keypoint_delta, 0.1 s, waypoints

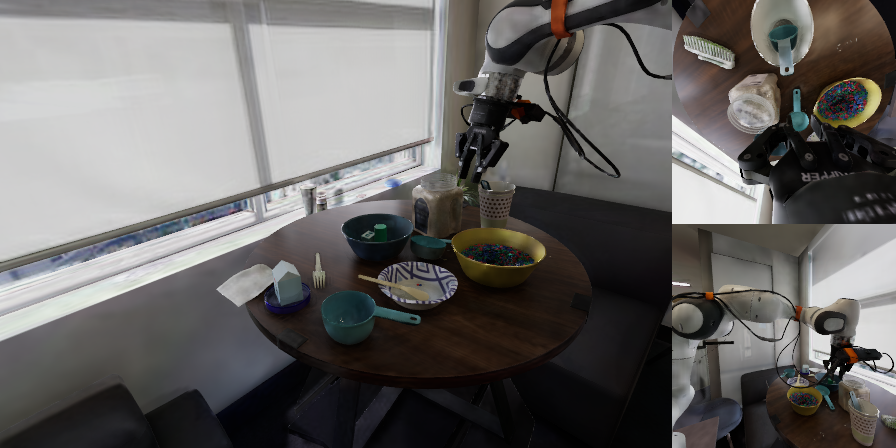R 294 231 781, -26 96 -7, 36 3 -93, 39. Camera 406, -3 39 92, 100 7 0

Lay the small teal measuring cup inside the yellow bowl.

R528496525490499479494495491
